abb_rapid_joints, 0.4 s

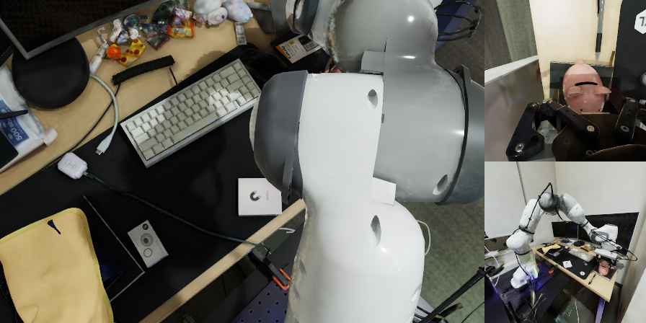R joints -46 33 -12 -104 9 137 -53, 361 -545 84, 0 0 -100, 17 98 0, 88. Camera 125 12 936, 25 -25 -93, -71 -71 0
MoveAbsJ [-45.9,32.7,-11.5,-103.6,9.4,136.8,-53.4], vmax, fine, tool0;
g_MoveTo 88.1;

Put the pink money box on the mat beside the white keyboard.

MoveAbsJ [-45.7,34.4,-11.5,-103.5,10.1,138.4,-52.4], vmax, fine, tool0;
